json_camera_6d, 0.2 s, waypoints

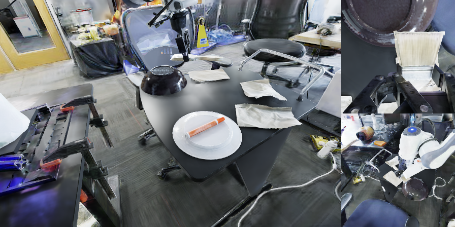R 69 -233 687, 27 80 53, 23 -59 77, 52. Camera 343, -7 -78 -62
{"arm": {"position": [0.069, -0.233, 0.687], "rotation": [-0.934, 0.089, 0.346, 0.230, -0.591, 0.774], "gripper": 0.052}}

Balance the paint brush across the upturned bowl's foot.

{"arm": {"position": [-0.028, -0.231, 0.667], "rotation": [-0.927, 0.100, 0.362, 0.231, -0.611, 0.758], "gripper": 0.011}}
